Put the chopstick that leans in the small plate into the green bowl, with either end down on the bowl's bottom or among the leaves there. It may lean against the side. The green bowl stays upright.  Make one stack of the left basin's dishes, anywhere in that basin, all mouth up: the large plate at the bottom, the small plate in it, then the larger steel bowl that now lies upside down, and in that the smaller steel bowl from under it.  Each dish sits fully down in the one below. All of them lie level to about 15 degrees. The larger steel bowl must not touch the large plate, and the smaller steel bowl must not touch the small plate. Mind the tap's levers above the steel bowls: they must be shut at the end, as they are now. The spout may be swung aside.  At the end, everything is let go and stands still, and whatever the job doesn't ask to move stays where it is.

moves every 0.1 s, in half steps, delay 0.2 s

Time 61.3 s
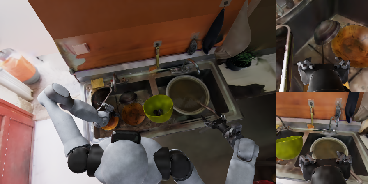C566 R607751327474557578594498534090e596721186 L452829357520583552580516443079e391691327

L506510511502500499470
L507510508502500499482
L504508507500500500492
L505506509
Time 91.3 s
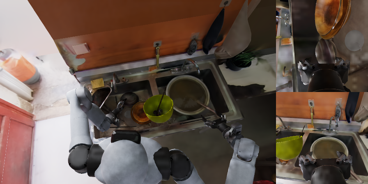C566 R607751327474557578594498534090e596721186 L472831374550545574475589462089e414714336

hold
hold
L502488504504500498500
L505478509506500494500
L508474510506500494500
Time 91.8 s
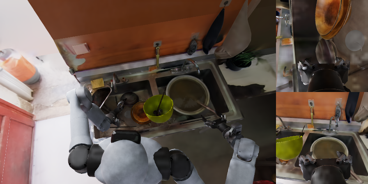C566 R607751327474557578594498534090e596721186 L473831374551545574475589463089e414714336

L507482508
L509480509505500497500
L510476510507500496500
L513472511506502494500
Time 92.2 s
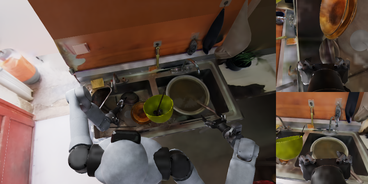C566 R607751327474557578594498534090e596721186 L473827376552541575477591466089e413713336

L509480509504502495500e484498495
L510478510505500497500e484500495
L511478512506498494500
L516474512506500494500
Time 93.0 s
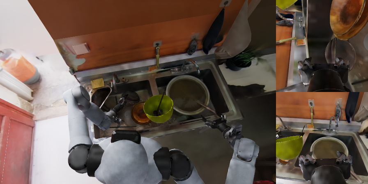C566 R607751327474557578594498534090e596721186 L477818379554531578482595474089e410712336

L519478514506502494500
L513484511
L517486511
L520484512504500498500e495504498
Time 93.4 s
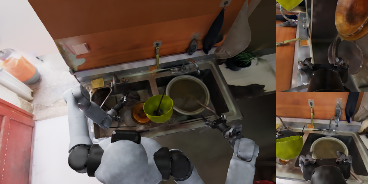C566 R607751327474557578594498534090e596721186 L480813382556527578485596478089e411711336

L525480516505500497500e496506497
L519486514504500495500
L515492510
L518492508
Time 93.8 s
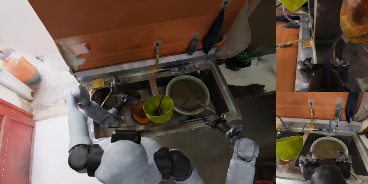C566 R607751327474557578594498534090e596721186 L484810384556524579486597481089e411711336

L522488511
L525482516502500499500
L522484515
L514494508
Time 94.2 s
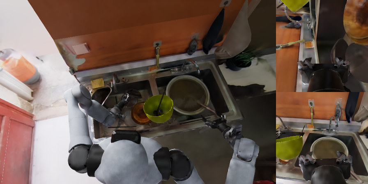C566 R607751327474557578594498534090e596721186 L487807387557522579487597482089e412710336

L505498504
hold
hold
L500512500500500500460
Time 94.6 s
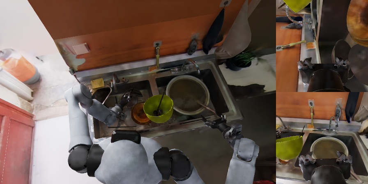C566 R607751327474557578594498534090e596721186 L489807387557522579487598482089e413710337

L499524498500500500460
L498528492499500498460
L498526492499500498460
L498524492500500500460
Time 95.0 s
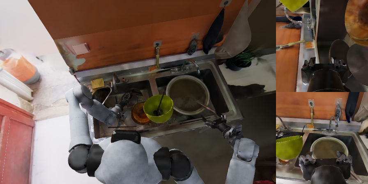C566 R607751327474557578594498534090e596721186 L488809387557522579487598482053e413712337

L499522494500500500466
L499522494500500500482
L499520494
L496520493
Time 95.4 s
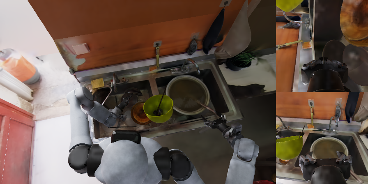C566 R607751327474557578594498534090e596721186 L488813386557521579487598483003e414716336

L494522494
L500514496498498501497
L505508497500498500497
L508496498502498499497
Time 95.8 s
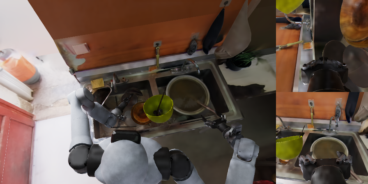C566 R607751327474557578594498534090e596721186 L489814386558519579488598485003e414718336

L509486500
L512476500503500496497e490494499
L514468504504500495497e487492498
L512470505
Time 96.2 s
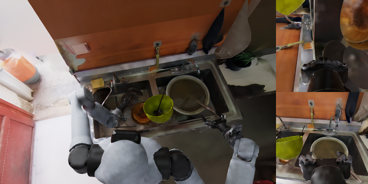C566 R607751327474557578594498534090e596721186 L490812385557518580489598486003e414718336

L514468504503500496497
L509478504
L505480497
L504474491
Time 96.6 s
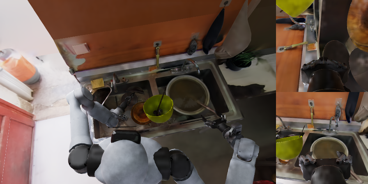C566 R607751327474557578594498534090e596721186 L492807386557516580490599487003e413716336

L506468490
L506470490
L506468490
L507470487
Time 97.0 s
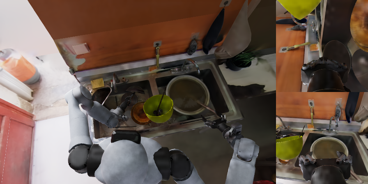C566 R607751327474557578594498534090e596721186 L493803384557516580490599487003e412713336

L507470487
L506476490
L503484496
L500492500
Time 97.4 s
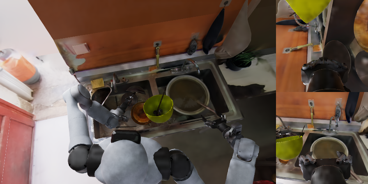C566 R607751327474557578594498534090e596721186 L494798382557516580490599487003e411710336

L501496502
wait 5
L494490494491494491497
L491482489481488483497
L496484489484490488497
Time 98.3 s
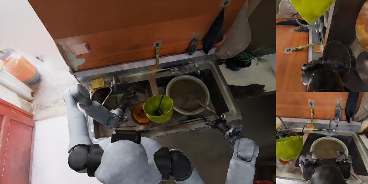C566 R607751327474557578594498534090e596721186 L494796381557516581492599486003e410709336

L497484486483490486497
L491482484476486481498
L492482482472484479497
L495480482473484476498
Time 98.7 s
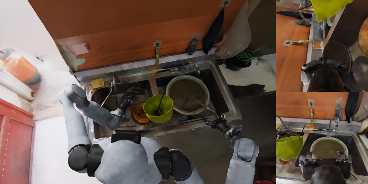C566 R607751327474557578594498534090e596721186 L492793379551521583504596473003e405707334

L496484480473484476498
L496486480474484478498e478486489
L498488480474484478498e482486492
L499488482474484478498
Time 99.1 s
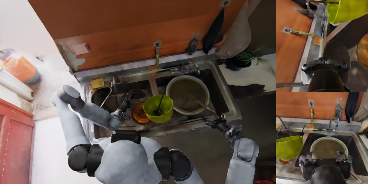C566 R607751327474557578594498534090e596721186 L489790375544531584526585455003e397705331

L497494481472484479498
L498494480474484478498
L499498482474484478498
L500504479474486478498
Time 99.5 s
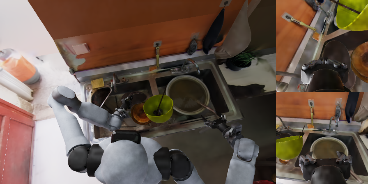C566 R607751327474557578594498534090e596721186 L488789372538541583544570444003e393703328

L500506479474484478498e487490493
L500510479474484478498e493488495
L505506481474486478498
L499510482474484478498
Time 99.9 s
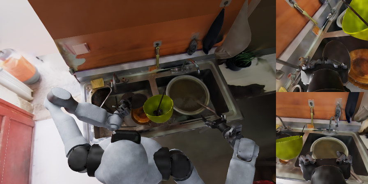C566 R607751327474557578594498534090e596721186 L487791368536551578561550439003e389703326

L502512483476484477498
L502520478474484478498e493492495
L503522480472484479498e496488497
L503520485476486481498
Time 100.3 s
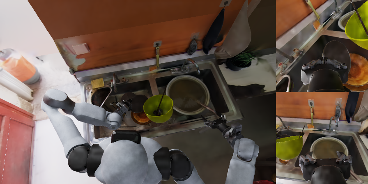C566 R607751327474557578594498534090e596721186 L487794365535559573574530440003e386703323

L501512493486490487498
L500516491486490487498
L503524485480488484498e497494499
L501520490483490486498e504488503
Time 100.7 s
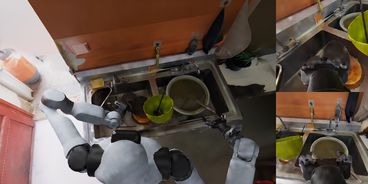C566 R607751327474557578594498534090e596721186 L487797362536565566582512444003e384702322

L502518495487492489498
L501524490483488486498
L500524488483488486498
L501524490483490486498e499496498
